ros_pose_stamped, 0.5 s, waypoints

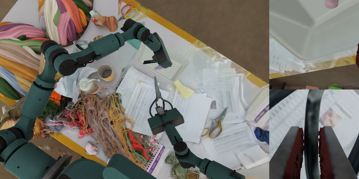R 387 -18 132, 33 41 -85, 82 -57 5, 9. L 632 89 178, 23 -44 -87, 63 75 -21, 58. Camera 330 95 972, 9 6 -99, 54 -84 0
right_pose: {position: {x: 0.3866, y: -0.0179, z: 0.1317}, orientation: {x: -0.849, y: -0.452, z: -0.253, w: 0.107}}
right_gripper: {position: 0.0090}
left_pose: {position: {x: 0.6325, y: 0.0892, z: 0.1783}, orientation: {x: 0.309, y: 0.916, z: -0.176, w: 0.185}}
left_gripper: {position: 0.0582}

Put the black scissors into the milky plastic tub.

right_pose: {position: {x: 0.3859, y: -0.0158, z: 0.1329}, orientation: {x: -0.849, y: -0.451, z: -0.253, w: 0.107}}
right_gripper: {position: 0.0000}
left_pose: {position: {x: 0.5590, y: 0.0473, z: 0.1906}, orientation: {x: 0.603, y: 0.777, z: -0.102, w: 0.149}}
left_gripper: {position: 0.0578}
